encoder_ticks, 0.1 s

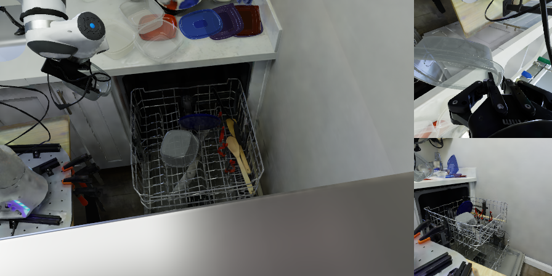R joints 12 -30 11 -151 47 100 -63, 225 278 151, -43 52 -74, -77 22 61, 17. Camera 481 -606 903, 14 54 -83, 97 -25 0
2186,1710,2169,333,2577,3190,1332,17

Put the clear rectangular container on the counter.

2294,1592,2242,268,2692,3295,1225,0
